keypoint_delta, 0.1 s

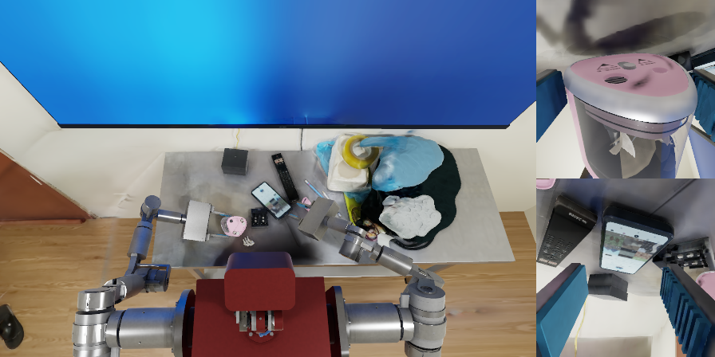R 123 1218 457, -56 67 48, -55 12 -82, 48. L -150 1275 415, 89 45 0, 12 -24 96, 73. Camera 1311, 1 90 44, 100 -1 0

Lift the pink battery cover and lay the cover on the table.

R521488502524507506513511504 L499500499494514460503494538
